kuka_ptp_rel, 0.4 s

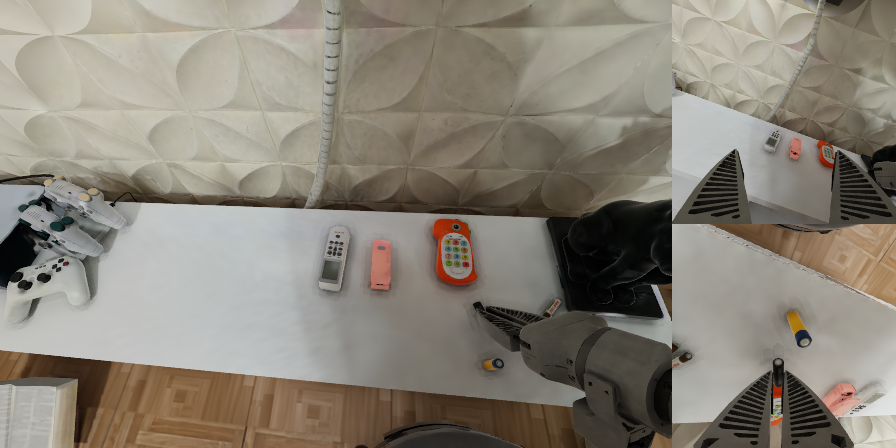R joints 0 -39 -76 -105 -74 32 51, 534 32 41, 45 31 -84, -35 92 15, 12. L joints 123 -18 -13 -166 -19 29 -12, 342 276 228, 92 2 -39, 14 -94 30, 119. Camera 408 233 565, 47 11 -87, 9 -99 -8

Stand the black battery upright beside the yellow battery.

R: PTP_REL {A1 -3.57, A2 -5.32, A3 5.36, A4 -1.08, A5 12.44, A6 -4.41, A7 -1.20}
R: GRIP(8.2)
